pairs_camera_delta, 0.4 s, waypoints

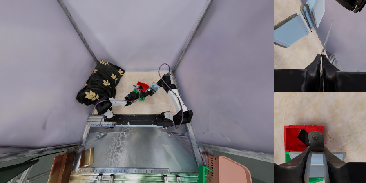R 242 -97 874, -1 -38 93, 81 54 22, 20. L 116 27 854, 84 -45 30, 33 -3 -95, 2. Camera 972, -4 -49 -87

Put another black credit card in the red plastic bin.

R: position x=+0 y=+0 z=+0 grip=-20 | L: position x=-98 y=-13 z=+0 rotation rx=+1.3 ry=-10.2 rz=+13.8 grip=-2
